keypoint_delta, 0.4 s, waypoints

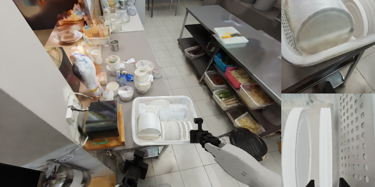R 326 778 290, -1 82 57, 100 0 3, 23. L 2 693 142, 29 56 77, 93 0 -36, 0. Base. Head -8 53. Camera 896, 0 79 61, 100 0 0

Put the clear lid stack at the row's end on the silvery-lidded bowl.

R501505506501501499501500500 L500500500 B500500500 E500499
